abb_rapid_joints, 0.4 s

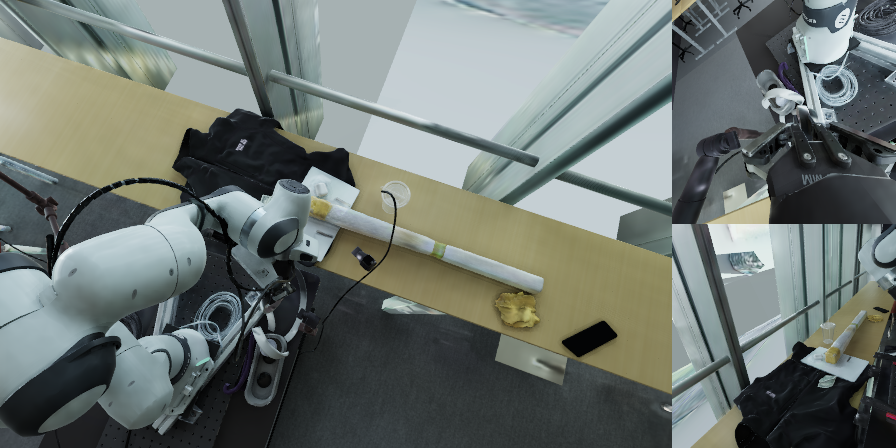R joints -22 1 -4 -143 -17 105 13, 229 -185 305, -67 2 -75, 37 88 -30, 19. Camera 229 -366 1270, 25 9 -96, 36 -93 0
MoveAbsJ [-22.2,1.4,-3.5,-142.9,-16.9,105.4,12.7], vmax, fine, tool0;
g_MoveTo 19.1;

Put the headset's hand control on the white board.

MoveAbsJ [-21.0,3.9,-1.2,-140.0,-18.6,105.5,11.0], vmax, fine, tool0;
g_MoveTo 0.0;
